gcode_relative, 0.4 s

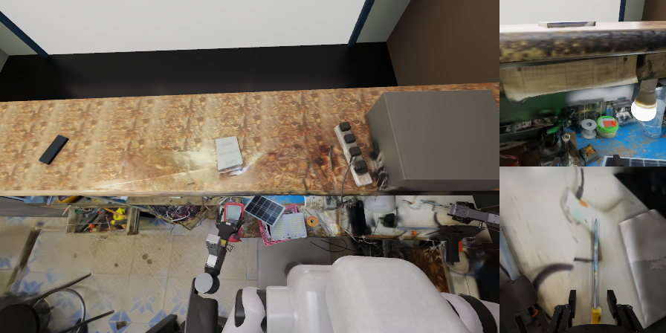R 304 -634 64, 35 9 -93, 91 -28 32, 39. L 259 325 188, 93 -24 -27, -24 -97 1, 70. Camera 133 197 1074, 35 6 -94, 2 -100 -6

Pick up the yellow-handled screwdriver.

T1 G91 G1 X-2.8 Y-18.8 Z-0.2 A-2.2 B1.3 C-0.8 S39.0
